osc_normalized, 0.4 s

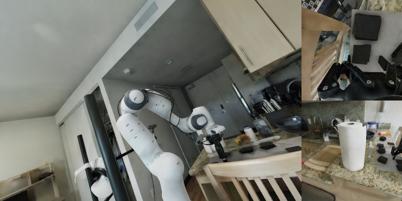R 385 34 20, 1 1 -100, 76 65 1, 75. Camera -203 -599 346, 41 89 22, 87 -31 -38

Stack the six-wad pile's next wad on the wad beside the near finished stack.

[0.270, -0.049, 0.079, 0.004, 0.006, -0.107, -0.65]
